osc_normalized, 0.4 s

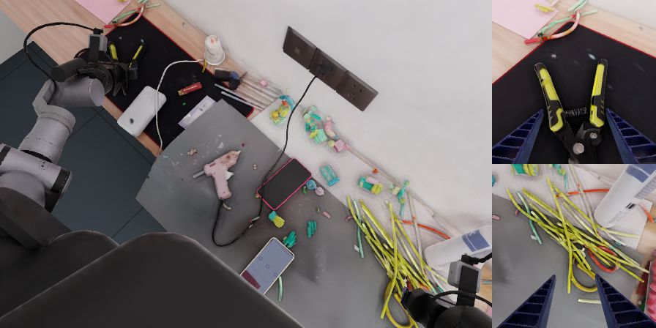R 329 -348 139, 36 9 -93, 26 -97 0, 56. L 415 659 4, 68 39 -62, 50 -87 0, 87. Camera 158 -19 847, 25 18 -95, 59 -81 0

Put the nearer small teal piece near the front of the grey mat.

[0.000, 0.000, 0.000, 0.000, 0.000, 0.000, -0.09, -0.190, -0.120, 0.397, -0.006, -0.005, 0.005, -0.88]
